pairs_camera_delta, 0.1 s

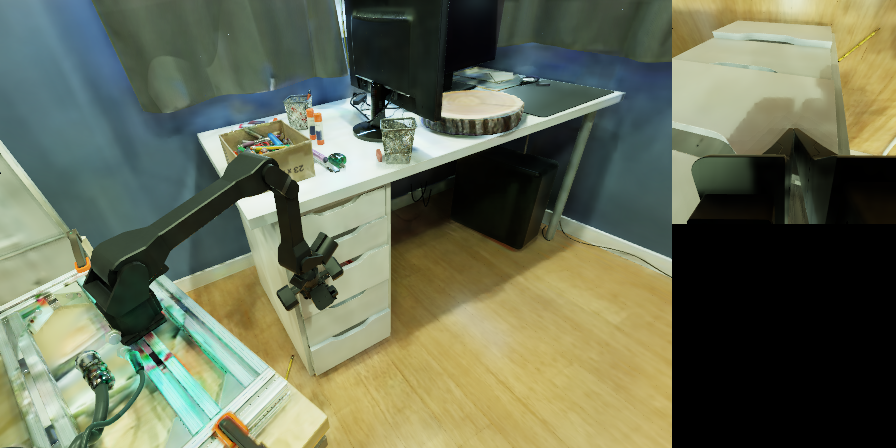R -69 189 1007, 2 40 91, -82 52 -22, 0. Camera 436, -8 -82 -57

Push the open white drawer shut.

position x=-3 y=-5 z=+6 rotation rx=+0.1 ry=+0.1 rz=+0.0
